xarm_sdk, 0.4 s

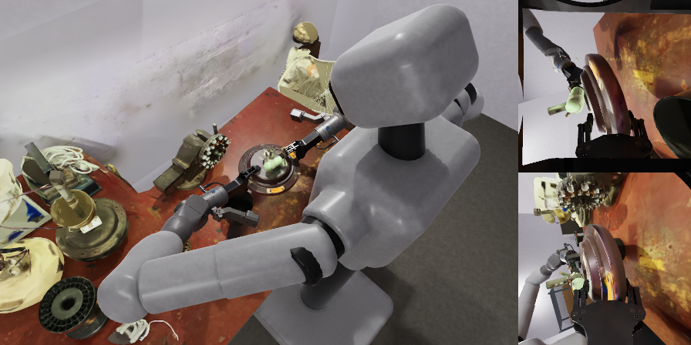R 307 -86 146, 24 90 -36, -7 -35 -93, 65. L 334 30 147, 3 -94 -33, 10 33 -94, 65. Camera -69 397 975, 40 -39 -83, -71 -71 -1
right.set_servo_cartesian([307.4, -86.5, 146.1, -111.2, -1.0, -14.3])
right.set_gripper_position(765)
left.set_servo_cartesian([333.8, 30.4, 146.6, -109.3, 5.8, 179.6])
left.set_gripper_position(766)

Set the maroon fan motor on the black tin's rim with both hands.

right.set_servo_cartesian([308.2, -58.5, 145.5, -111.3, -1.1, -13.4])
right.set_gripper_position(524)
left.set_servo_cartesian([330.3, 56.7, 145.0, -109.2, 5.5, 180.6])
left.set_gripper_position(529)
